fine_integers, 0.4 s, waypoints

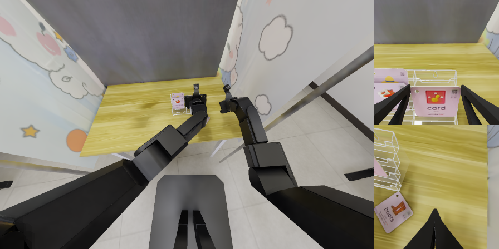R 641 -181 96, 60 20 -77, 33 -94 1, 0. L 693 -12 124, 93 10 -36, 11 -99 1, 78. Base. Camera 217 23 596, 50 1 -86, 1 -100 -1
64126,-18084,9569,-28223,-4891,-10133,0,69318,-1164,12354,-25418,-1397,-17442,7761,0,0,0

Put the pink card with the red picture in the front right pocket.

64173,-18010,9807,-28183,-4889,-10217,0,69467,-1103,12523,-25226,-1329,-17621,7490,-1,4,1
